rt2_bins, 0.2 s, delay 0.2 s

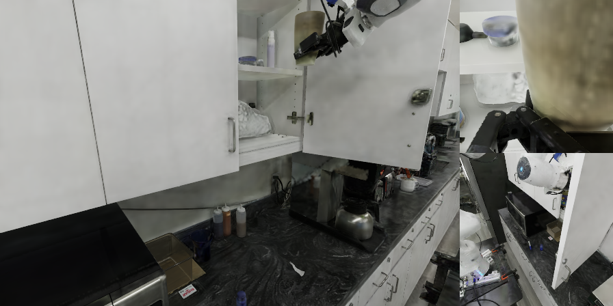R 628 -178 823, 94 -4 -35, -5 -100 -1, 75. Camera 147 513 685, 77 -59 -23, -61 -79 -2

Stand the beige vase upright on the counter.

0 121 135 109 127 128 142 155
